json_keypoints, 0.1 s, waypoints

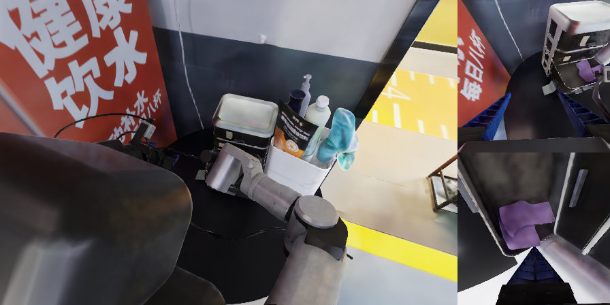R 532 -98 145, 55 -18 -81, 83 8 55, 0. L 439 228 239, 81 -10 -58, -13 -99 0, 103. Camera 55 -162 895, 56 22 -80, 37 -93 0
{"right": {"points": [465.7, -76.1, 243.1, 523.7, -98.4, 139.9, 540.3, -96.8, 150.9]}, "left": {"points": [342.5, 240.7, 308.6, 431.3, 167.1, 238.6, 447.3, 289.4, 239.0]}}

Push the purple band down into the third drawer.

{"right": {"points": [463.4, -54.3, 234.8, 522.4, -76.5, 132.3, 539.0, -74.6, 143.4]}}
